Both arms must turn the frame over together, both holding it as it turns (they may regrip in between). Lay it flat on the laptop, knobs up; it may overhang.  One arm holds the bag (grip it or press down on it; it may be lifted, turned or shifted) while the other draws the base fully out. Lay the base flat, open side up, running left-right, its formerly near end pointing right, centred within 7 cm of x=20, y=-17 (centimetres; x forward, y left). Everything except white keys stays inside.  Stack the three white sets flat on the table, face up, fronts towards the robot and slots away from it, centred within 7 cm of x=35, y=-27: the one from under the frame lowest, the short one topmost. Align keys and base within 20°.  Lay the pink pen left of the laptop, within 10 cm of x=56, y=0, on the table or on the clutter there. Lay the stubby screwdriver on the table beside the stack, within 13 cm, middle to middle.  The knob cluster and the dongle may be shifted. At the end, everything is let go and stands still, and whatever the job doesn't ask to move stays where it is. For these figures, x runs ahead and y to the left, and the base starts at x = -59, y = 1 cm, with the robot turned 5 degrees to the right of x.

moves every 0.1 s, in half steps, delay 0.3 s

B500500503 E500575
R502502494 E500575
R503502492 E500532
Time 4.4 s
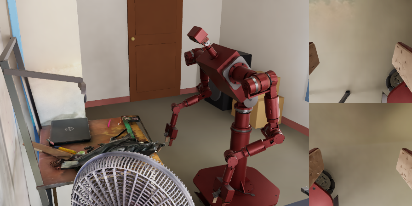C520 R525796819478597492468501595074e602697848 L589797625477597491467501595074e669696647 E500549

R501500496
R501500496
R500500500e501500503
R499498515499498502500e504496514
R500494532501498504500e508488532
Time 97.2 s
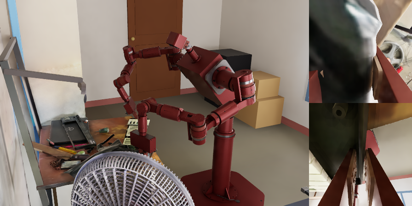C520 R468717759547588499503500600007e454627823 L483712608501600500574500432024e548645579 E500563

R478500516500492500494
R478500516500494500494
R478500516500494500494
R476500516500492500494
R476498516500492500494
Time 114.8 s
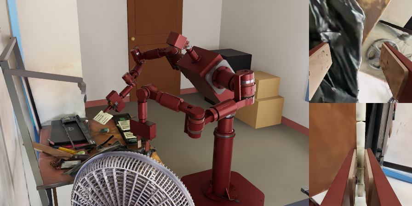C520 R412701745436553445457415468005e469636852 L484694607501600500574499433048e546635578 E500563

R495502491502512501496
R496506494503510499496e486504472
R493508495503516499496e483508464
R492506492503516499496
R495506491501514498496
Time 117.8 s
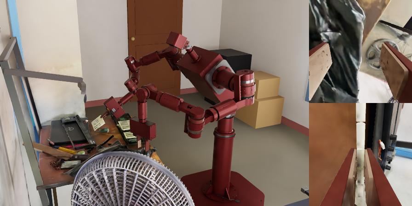C520 R408708741422556472447417481015e461647830 L484694607501600500574499433048e546635578 E500563

R498504499500500500514
hold
R500504500
R497504501
R509502504
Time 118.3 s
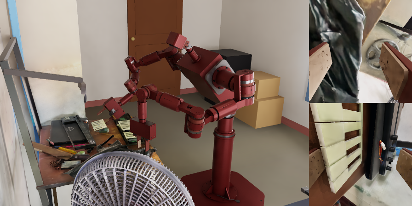C520 R407709740422556473447417482073e461647829 L484694607501600500574499433048e546635578 E500563

R523500508
R521500507
R509488504
R504476502e491476500
R502472501e489472500
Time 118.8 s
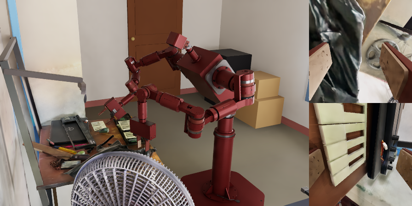C520 R409709741422556472447417482073e461647829 L484694607501600500574499433048e546635578 E500563

R502472501
R506474501
R512474499
R514474497
R512478499499500502500
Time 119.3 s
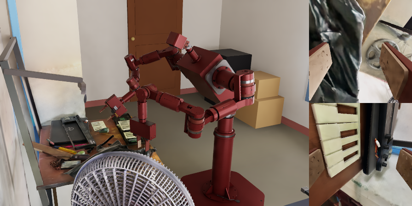C520 R411704741422556473447417482073e460643830 L484694607501600500574499433048e546635578 E500563

R516486498498502504500
R523490497498502504500e491490485
R527490494498500504500e490488483
R525488493499500506500
R525492493
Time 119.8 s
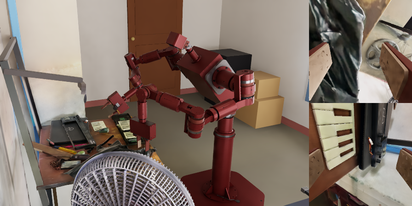C520 R415698741421555473448416483073e459641829 L484694607501600500574499433048e546635578 E500563

R527494492498500504500
R527494494
R527496494498500504500e491494474
R527496494498502505500e489492469
R527494492
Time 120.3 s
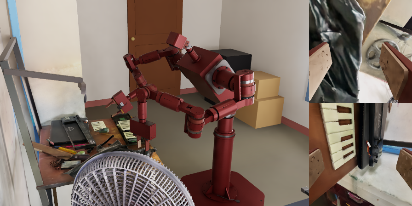C520 R422696740419551472451414484073e458642825 L484694607501600500574499433048e546635578 E500563

R527496492500500504500
R527496494498500506500
R529498493e494498469
R529498493498500504500e493494462
R526494491499500506500
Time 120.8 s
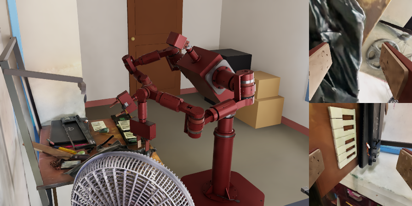C520 R429694738417548472455412485073e457642819 L484694607501600500574499433048e546635578 E500563

R527496494
R517498496
R517498496498502504500e496494470
R524498495e494496458
R526496490498500506500
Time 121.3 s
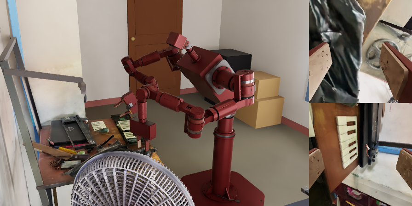C520 R436694737415545472457411486073e456644812 L483694607501600500574499433048e546635578 E500563

R527496492
R517500496
R517500496500500504500e497494466
R524498495e498496454
R529496489498500504500
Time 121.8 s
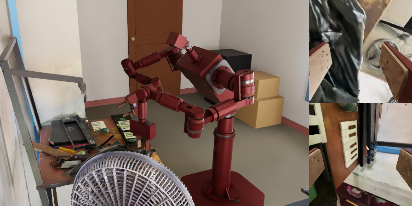C520 R442693735413542472460409488074e456645804 L483694607501600500574499433048e546635578 E500563

R525498491498500506500
R527502492
R527502492498500504500e507506453
R528502490498502506500e509504449
R526500490
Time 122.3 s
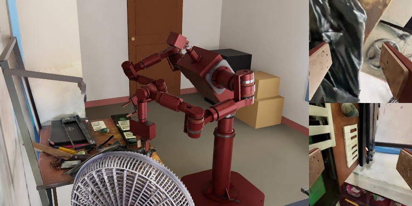C520 R448693734412538472463408489074e457647796 L483694608501600500574499433048e545635578 E500563

R516502494
R513502495
R516504494e507500468
R518506493499500502500e507498464
R516504494
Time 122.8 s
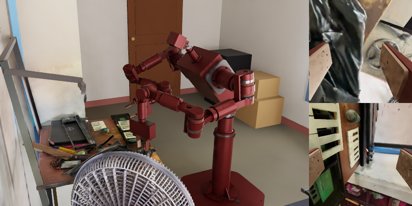C520 R454694732411536472466407490074e459650787 L483694608501600500574499433048e545635578 E500563

R514504493
R513504495
R511502496
R506504496e505494478
R504508495e504492476
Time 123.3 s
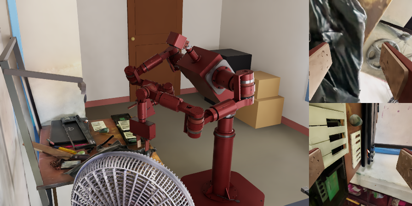C520 R458695731411535472466406490074e461651781 L483694608501600500574499433048e545635578 E500563

R504506495
R504506495
R502506496
R503504497
R503504497e503494484
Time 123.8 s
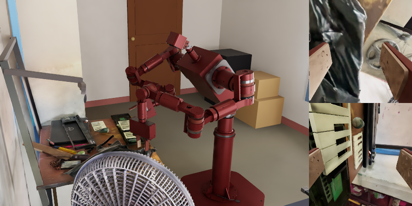C520 R460697730411535472466406490074e462651777 L483694608501600500574499433048e545635578 E500563

R502504496e503492482
R502502496
R503502499
R503504499
R501504498
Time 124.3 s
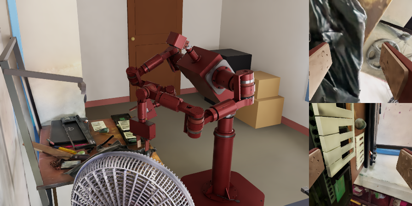C520 R461698729411535472466406490074e463651775 L483694608501600500574499433048e545635578 E500563

R501504498e503494484
R502502496e503492482
R502502496
R501502498
R502502496
